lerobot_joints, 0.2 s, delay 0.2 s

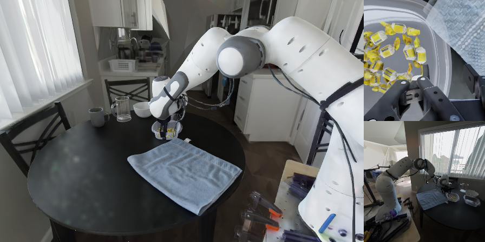R joints 4 55 -16 -85 4 146 -38, 732 -150 40, 12 -21 -97, -50 83 -24, 46. Camera 139 569 548, 51 -76 -41, -83 -56 2
{"j1.pos": 3.6, "j2.pos": 54.6, "j3.pos": -15.7, "j4.pos": -85.0, "j5.pos": 4.0, "j6.pos": 146.0, "j7.pos": -38.1, "grip.pos": 54}

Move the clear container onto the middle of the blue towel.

{"j1.pos": 3.9, "j2.pos": 54.6, "j3.pos": -16.3, "j4.pos": -85.7, "j5.pos": 2.5, "j6.pos": 148.0, "j7.pos": -36.4, "grip.pos": 54}
